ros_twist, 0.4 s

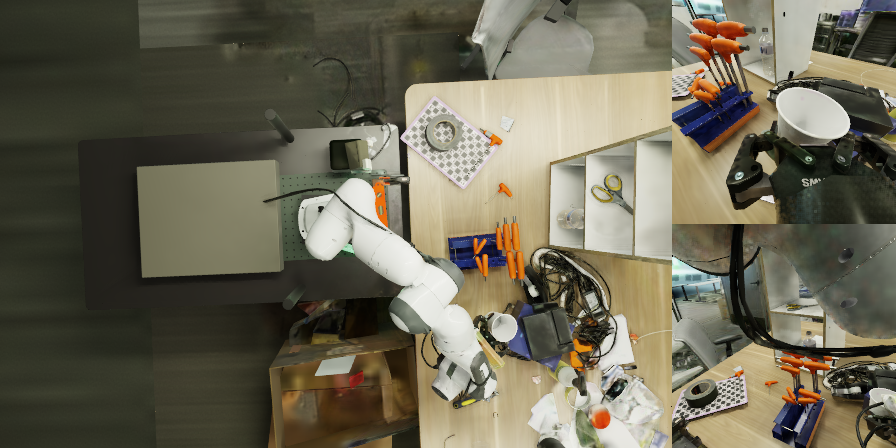R 538 -360 130, 68 57 -47, 65 -76 1, 80. Camera 44 -2 1996, -4 -1 -100, 100 -1 -4

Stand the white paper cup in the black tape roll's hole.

twist: {linear: {x: -0.096, y: 0.066, z: 0.045}, angular: {x: -0.01, y: 0.01, z: 0.11}}
gripper: {position: 0.080}
